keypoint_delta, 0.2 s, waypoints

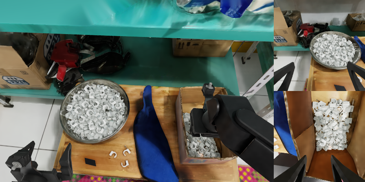R 164 577 164, -13 99 -1, 99 13 -3, 46. L -251 545 117, 5 38 93, 100 1 -6, 99. Camera 711, -3 89 46, 100 3 0

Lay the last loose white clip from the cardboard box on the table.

R505551483499500492509499489 L500500500
